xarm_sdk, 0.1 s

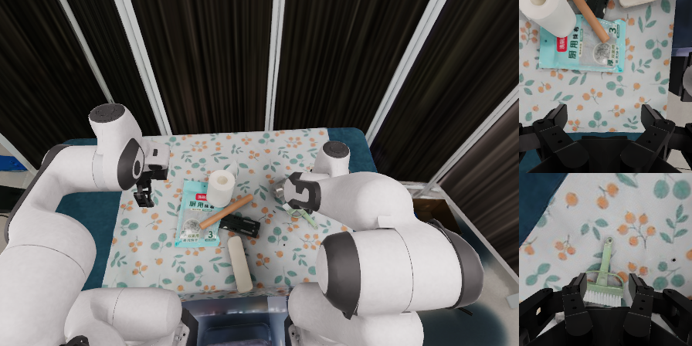R 377 -262 145, 2 -2 -100, -71 71 -2, 50. L 335 252 315, 2 -1 -100, -100 -3 -2, 85. Camera -121 -33 1104, 55 -3 -83, -1 -100 3
right.set_servo_cartesian([377.3, -262.1, 145.0, -178.7, 0.1, -135.0])
right.set_gripper_position(497)
left.set_servo_cartesian([334.6, 252.3, 315.1, -179.1, -0.9, -88.1])
left.set_gripper_position(849)

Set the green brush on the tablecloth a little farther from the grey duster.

right.set_servo_cartesian([386.4, -262.3, 95.2, -180.1, -0.2, -143.9])
right.set_gripper_position(500)
